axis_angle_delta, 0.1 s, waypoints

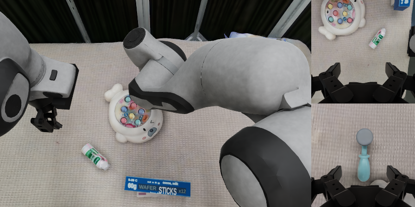R 524 -40 77, 3 -34 -94, -99 -11 1, 85. L 335 250 312, -1 1 -100, -100 2 1, 85. Camera 153 -8 844, 37 3 -93, 6 -100 0

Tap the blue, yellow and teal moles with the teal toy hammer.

right position: -0.1 0.1 -2.8; rotation: 0.98 -0.19 -0.03 0.9; gripper: 8.3
